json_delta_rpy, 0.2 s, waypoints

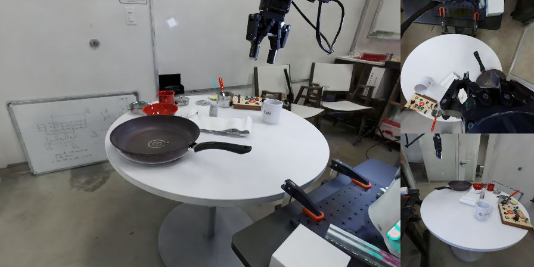R 408 20 320, -5 18 -98, 0 98 18, 65. Camera -18 480 402, 75 -47 -45, -52 -85 2

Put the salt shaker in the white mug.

{"arm": {"position": {"x": 47.2, "y": -19.3, "z": -21.1}, "rotation": {"roll": -1.8, "pitch": -0.3, "yaw": -0.5}, "grip": 0.75}}
